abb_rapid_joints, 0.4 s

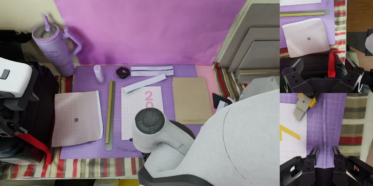R joints 19 14 21 -152 -18 165 92, 302 -20 23, 0 0 -100, -99 -16 0, 30. L joints -1 -39 0 -154 -1 113 45, 329 299 296, -2 -1 -100, -100 1 2, 85. Camera 154 2 757, 47 0 -88, 2 -100 1
T_ROB_R: MoveAbsJ [18.7,14.0,20.5,-152.3,-18.1,164.6,92.3], vmax, fine, tool0;
T_ROB_R: g_MoveTo 30.0;
T_ROB_L: MoveAbsJ [-1.1,-39.5,0.4,-153.7,-0.6,112.9,45.2], vmax, fine, tool0;
T_ROB_L: g_MoveTo 85.0;

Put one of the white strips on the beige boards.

T_ROB_R: MoveAbsJ [18.8,14.0,20.4,-152.3,-18.1,164.7,92.8], vmax, fine, tool0;
T_ROB_R: g_MoveTo 0.0;
